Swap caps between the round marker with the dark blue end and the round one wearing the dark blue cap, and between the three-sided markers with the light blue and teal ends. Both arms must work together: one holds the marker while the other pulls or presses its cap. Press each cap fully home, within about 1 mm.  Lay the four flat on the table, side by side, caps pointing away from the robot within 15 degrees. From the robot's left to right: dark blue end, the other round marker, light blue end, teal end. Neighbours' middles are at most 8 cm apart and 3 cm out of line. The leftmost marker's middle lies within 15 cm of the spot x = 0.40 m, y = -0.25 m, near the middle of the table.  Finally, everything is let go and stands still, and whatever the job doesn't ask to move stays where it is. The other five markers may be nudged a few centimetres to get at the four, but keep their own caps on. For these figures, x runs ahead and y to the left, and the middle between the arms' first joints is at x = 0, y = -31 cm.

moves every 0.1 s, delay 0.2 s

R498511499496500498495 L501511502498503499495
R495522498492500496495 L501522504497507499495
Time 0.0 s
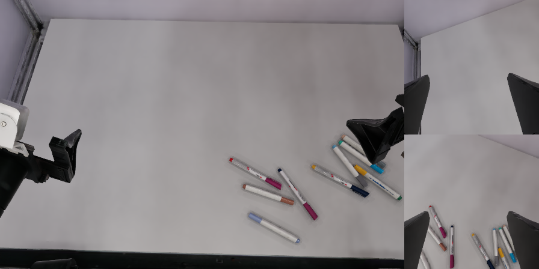C562 R565614316457524587590497544093 L437611311519517597593527476093

R493537497487500493488 L503536506494512498488
R493548498484500491491 L507541508494516498491
R497546499484502491494 L513531506497519499494
R498547499484502490490 L516530507498521500490
R498545498485502489491 L515531507499522500491
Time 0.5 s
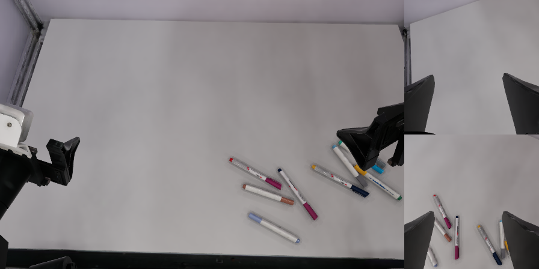C562 R561622314456535583588499547081 L435623313523526594593522471081

R497543498486502489493 L513531507499521500493
R497546497485502488490 L511535507498521500491
R497547497484502488491 L511535506499522501491
R498544497485502489493 L511532505500521501493
R498546497484502489490 L511535505499521501490
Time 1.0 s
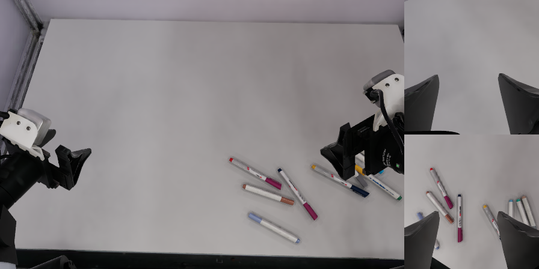C562 R558639313460556573587499549066 L437639317541534585587515452067

R497546496485503490491 L511535505500521502491
R497542496486503491493 L510533505500520502493
R496544496485503490490 L509535505500520502490
R496543497485502490491 L509536505500521501491
R495541498486502490493 L509532504501520501493
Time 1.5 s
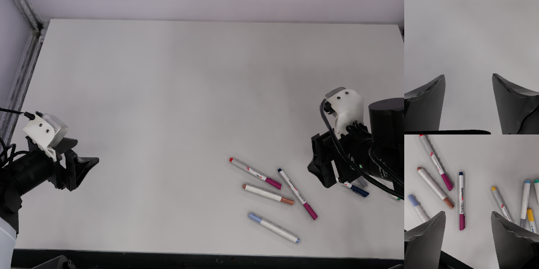C562 R556656311468575558587498550053 L438656320556543571575508435053

R496540497487502491491 L509530504502520501491
R496534498489502492491 L509522504503518501491
R497529499491502493494 L508515505504516500494
R496524501493502494500 L508508506504514499500
R497516502496502496500 L509500505505512498500
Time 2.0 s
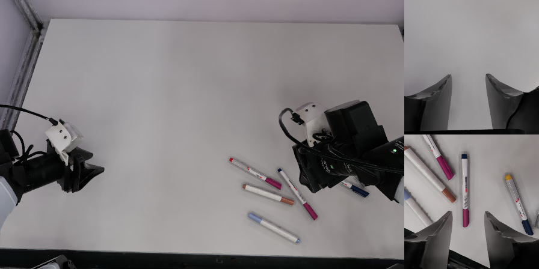C562 R554671309477588541586499551037 L438674322566551555563503422037

R498513502498502497495 L510498503505511498495
R498510502498502497495 L510496502504509497495
R498510502498502497500 L510497502503508496500
R498512501497502497500 L509497502502508495500
R498510502498502497500 L509497502502507495500
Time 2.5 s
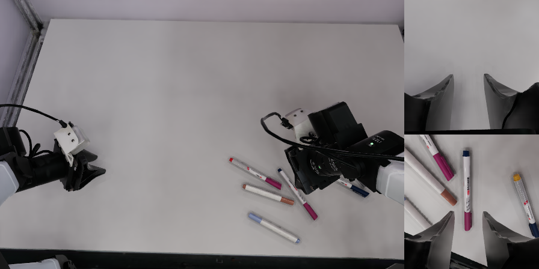C562 R553677308481592535586498551032 L439679323569553549555505416033

R498509503498501498500 L509496503502507496500
R498508502498501498500 L510496502502507495500
R499506502 L509493502502506495500
R499502503 L508491501502504495500
R499500503 L508489500502503495500
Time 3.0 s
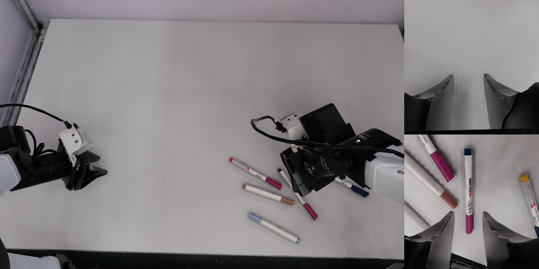C562 R552682308484594530586499551032 L439682324571554545550505414032

R499499503 L508488500502503495500
R499499503 L508488500502503495500
R499499503 L508488500502503495500
R499499503 L508489500502503495500
R499499503 L507491500502502496500
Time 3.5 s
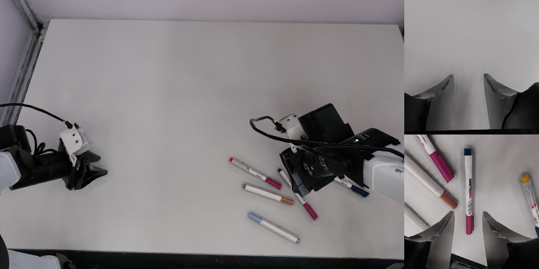C562 R552682308484594530586499551032 L439683324572554544549505413032

R499499503 L504494500501501497500
R499498503 L502496500
R499498502 L500497500
R499498502 L499498501
R499498502 L499499501
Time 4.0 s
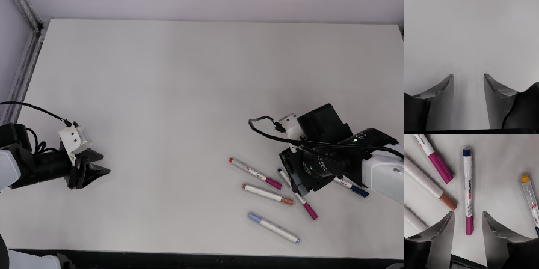C562 R552682308485594530587498550032 L441680324575550543547504412032

R499498501 L498499501
hold
hold
hold
hold
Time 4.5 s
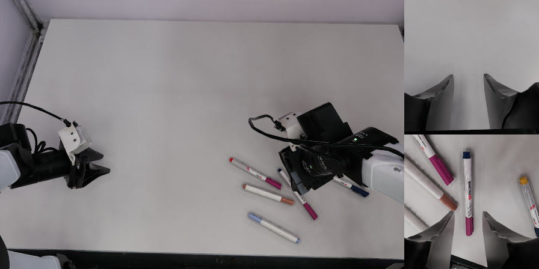C562 R552682309485594531587498550032 L441680324576550543547504412032

R499510501
R497519503
R497529503500499499494
R498536501500499499494
R500534498499499499495
R501527498
R501518500
R501514498
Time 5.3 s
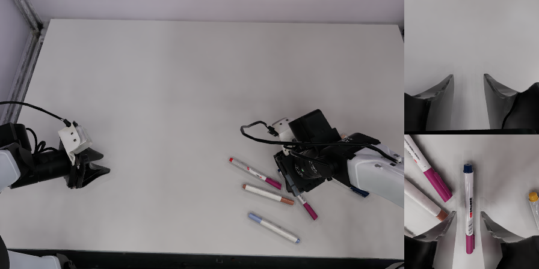C562 R550691310485594530586498551026 L441680324575550543547504412032

R503511496500500500490
R504510494499500499490
R504509493498500499493
R504508493
R505508493
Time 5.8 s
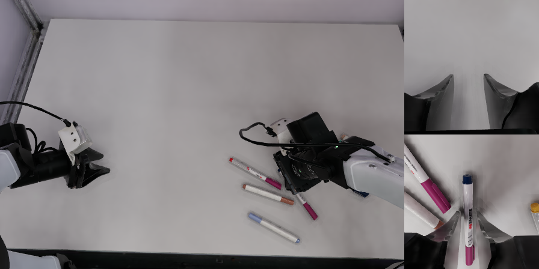C562 R550693312484593533586497551017 L441680324575550543547504412032

R505508492
R504507493498500498483
R503505495498500499483
R501502498499500500490
R500502497499499500491
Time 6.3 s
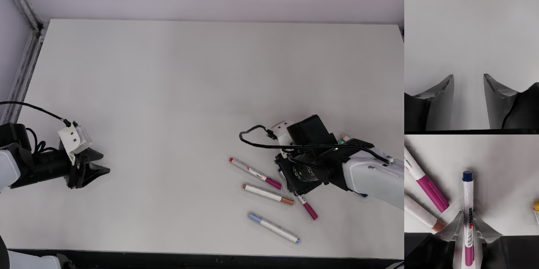C562 R551694311485594532586497550009 L441680324575550543547504412032

R500502497499499500491
R500502497499499500491
R500502497
R500502497
R500478497
R501453498
R501454498
R498458502
R499474502
R501486498
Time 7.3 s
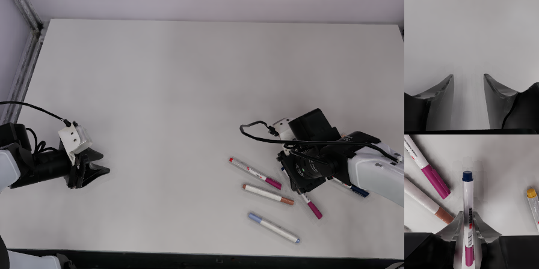C562 R551688310486594530586496550009 L441680324575550543547504412032

R499487500
R498486503
R497486505503500502491
R497487506503500502491
R497492505503500502491
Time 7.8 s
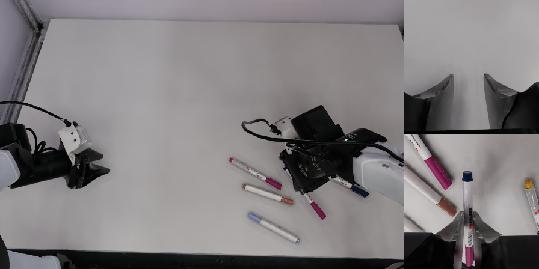C562 R552685309487595528586497551009 L441680324575550543547504412032

R499497502
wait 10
R487502503500495500491
R475501507500490500491
R461501511501485500491
R453500516501482501491
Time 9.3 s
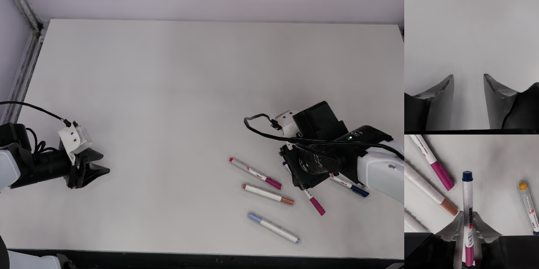C562 R550682310485594531586497552009 L441680324575550543547504412032

R454500517502482502491
R454500517502482502491
R454500517502481502491
R454501516501481501491
R453501515501480501491
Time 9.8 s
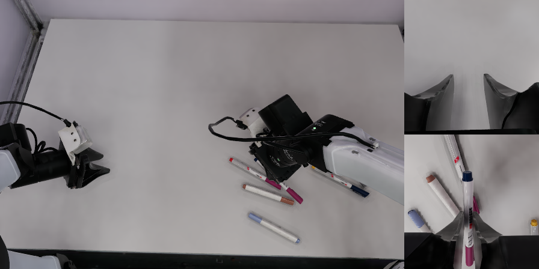C562 R535683314478593528573497569009 L441680324575550543547504412032

R453502514501480501491
R455502512500481501491
R456503510499480500491
R457504509498480500491
R459505508498480499491
